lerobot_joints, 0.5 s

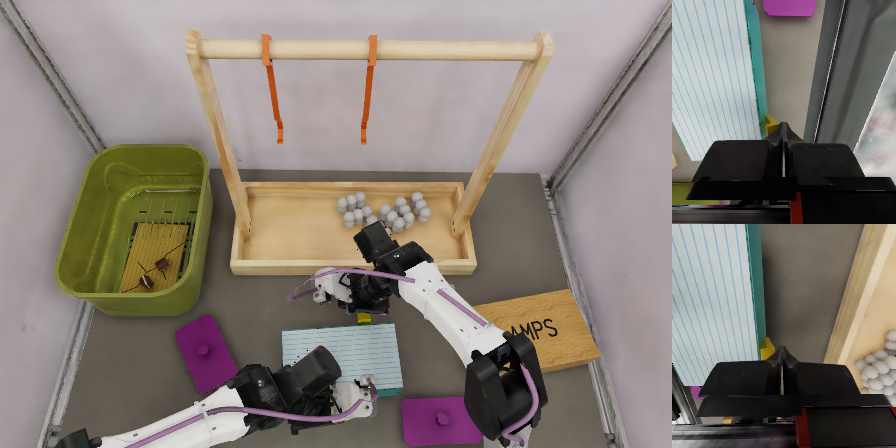R joints 30 116 97 -58 -24 -63, 353 -59 98, -4 46 -89, 100 9 0, 0. L joints -58 84 59 -39 13 24, 147 22 109, 1 -48 -88, -100 -8 3, 0. Camera 4 -2 1050, 50 0 -86, 1 -100 1
{"right_j1.pos": 29.9, "right_j2.pos": 115.8, "right_j3.pos": 97.3, "right_j4.pos": -58.2, "right_j5.pos": -23.8, "right_j6.pos": -63.2, "right_grip.pos": 0, "left_j1.pos": -58.4, "left_j2.pos": 84.1, "left_j3.pos": 59.3, "left_j4.pos": -39.4, "left_j5.pos": 13.2, "left_j6.pos": 23.5, "left_grip.pos": 0}

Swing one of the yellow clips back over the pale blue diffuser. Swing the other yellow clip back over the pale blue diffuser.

{"right_j1.pos": 30.8, "right_j2.pos": 111.0, "right_j3.pos": 93.6, "right_j4.pos": -58.6, "right_j5.pos": -24.0, "right_j6.pos": -61.6, "right_grip.pos": 0, "left_j1.pos": -55.1, "left_j2.pos": 85.4, "left_j3.pos": 62.1, "left_j4.pos": -41.3, "left_j5.pos": 12.9, "left_j6.pos": 26.9, "left_grip.pos": 0}
